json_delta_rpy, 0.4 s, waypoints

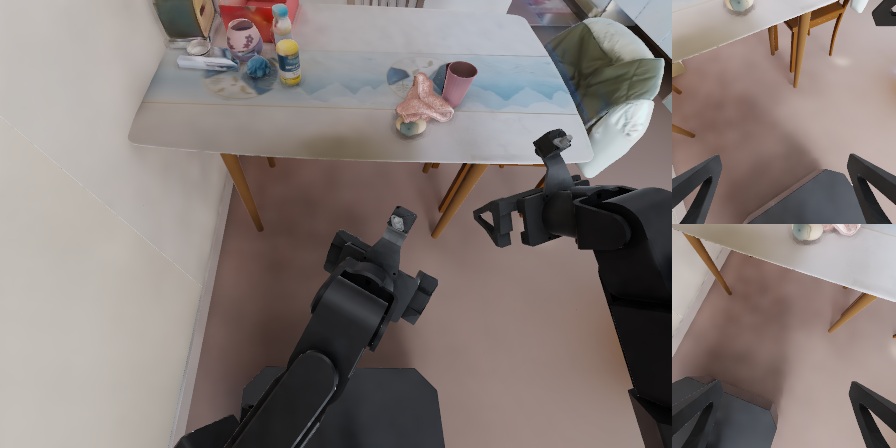R 484 -249 179, 61 22 -77, 34 -94 0, 99. L 401 -55 151, 64 -37 -67, -50 -86 0, 99. Base. Camera 218 24 573, 50 0 -86, 1 -100 1

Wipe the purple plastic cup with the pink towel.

{"right": {"position": {"x": 0.1, "y": 0.0, "z": 0.1}, "rotation": {"roll": 0.0, "pitch": 0.0, "yaw": -0.1}}, "left": {"position": {"x": 0.1, "y": 0.2, "z": 0.0}, "rotation": {"roll": 0.0, "pitch": 0.0, "yaw": 0.1}}, "base": {"forward": 19.8, "left": -4.1, "turn_left": 0.0}}
